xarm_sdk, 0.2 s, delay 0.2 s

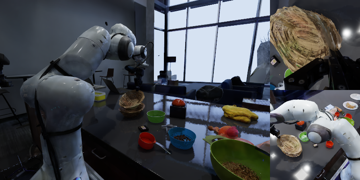R 637 216 159, -32 -10 -94, 90 28 -34, 6. Camera -133 -422 370, 74 64 -21, 65 -76 -2
arm.set_servo_cartesian([636.7, 215.9, 158.8, -160.3, -0.1, 107.1])
arm.set_gripper_position(55)

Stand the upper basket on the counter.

arm.set_servo_cartesian([614.3, 215.4, 196.1, -160.3, 0.4, 111.0])
arm.set_gripper_position(2)
